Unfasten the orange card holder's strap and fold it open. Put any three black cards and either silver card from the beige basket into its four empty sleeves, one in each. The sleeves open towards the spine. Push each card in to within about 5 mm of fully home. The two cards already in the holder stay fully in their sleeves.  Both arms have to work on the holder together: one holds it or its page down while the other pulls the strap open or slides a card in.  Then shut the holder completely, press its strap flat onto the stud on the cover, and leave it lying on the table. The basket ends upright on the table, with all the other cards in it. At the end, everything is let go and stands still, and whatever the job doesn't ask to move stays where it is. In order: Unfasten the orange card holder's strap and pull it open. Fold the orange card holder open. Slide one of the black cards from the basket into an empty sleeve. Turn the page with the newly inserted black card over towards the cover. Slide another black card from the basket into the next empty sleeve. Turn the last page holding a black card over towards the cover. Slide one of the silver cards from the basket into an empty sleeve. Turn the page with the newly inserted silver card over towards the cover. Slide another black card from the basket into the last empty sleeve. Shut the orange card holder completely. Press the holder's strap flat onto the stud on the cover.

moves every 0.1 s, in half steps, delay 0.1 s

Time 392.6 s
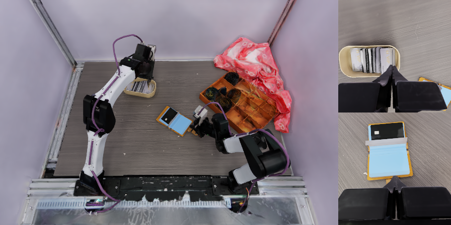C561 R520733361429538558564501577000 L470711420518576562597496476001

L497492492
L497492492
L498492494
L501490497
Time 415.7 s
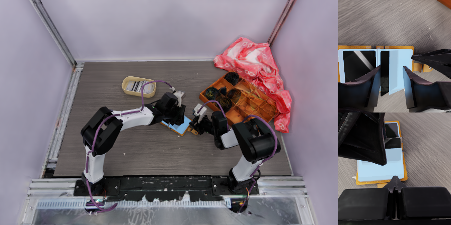C561 R520737366427537558562500578000 L509736370554572543580472448042

R501506497 L502516482499506510500
R501506497 L504518481498506508500
R501506497 L502518482498506508500
R501506497 L504516483497504507500
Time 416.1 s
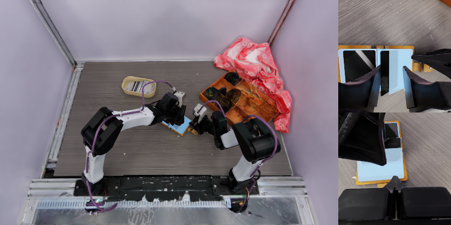C561 R520737366427537558562500578000 L509736369553573543580473447042

R501506497 L503516486496504505500
R501506497 L499514491
R501506497 L500512496
R501506497 L499512498
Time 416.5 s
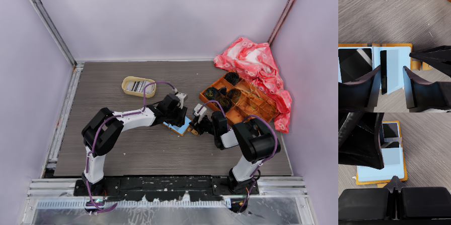C561 R520737366427537558562500578000 L510736368553574542580474445042

R501506497 L499512498
R501506497 L499510498
R501506497 L500504500
R501506497
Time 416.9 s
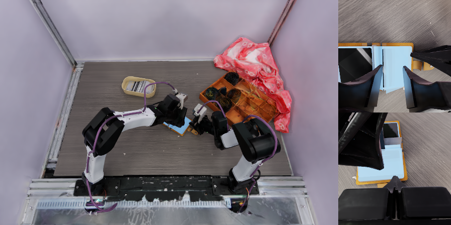C561 R520737366427537558562500578000 L509737367552574542580475446042

R501506497
R501506497
R501506497
R501506497
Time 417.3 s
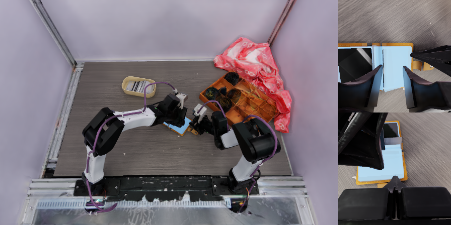C561 R520737366427537558562500578000 L510737368552574542580475446042

R501506497
R501506497
R501506497
R501506497
R501506497
R501506497 L499500498
R501506497 L501498497
R501506497 L499494498
R501506497 L499492498
R501506497 L497490499
R501506497 L496490500
R502506499 L494488502
R502506499 L491488501
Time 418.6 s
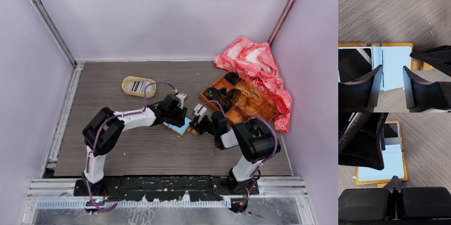C561 R520737366427537558562500578000 L510737367553574541580474445042

R501506497 L489488502
R499506498 L489488505
R499506498 L489488505
R499506498 L489488505
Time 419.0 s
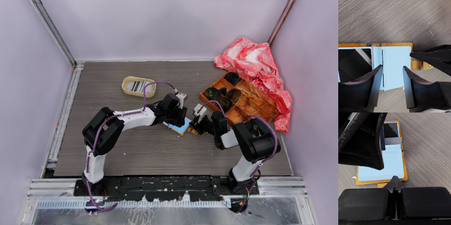C561 R520737366427537558562500578000 L510737367554574540579473445042

R499506498 L489488505
R501506497 L489488505
R502506499 L489488505
R499506498 L491488504
